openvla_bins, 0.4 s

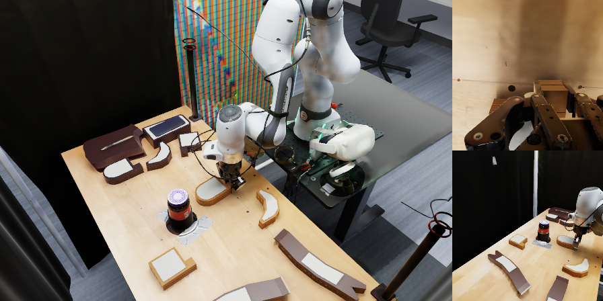R 16 134 1209, 1 71 70, 63 54 -56, 29. Camera 940, 0 -73 -68

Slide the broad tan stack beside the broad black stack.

67 122 139 127 133 133 2
